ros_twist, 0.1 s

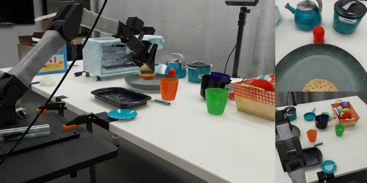R 644 82 93, 81 10 -58, 13 -99 0, 59. Camera -220 -892 328, 62 74 -26, 77 -64 0

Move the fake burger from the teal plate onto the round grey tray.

twist: {linear: {x: 0.000, y: 0.000, z: 0.000}, angular: {x: 0.00, y: 0.00, z: 0.00}}
gripper: {position: 0.018}
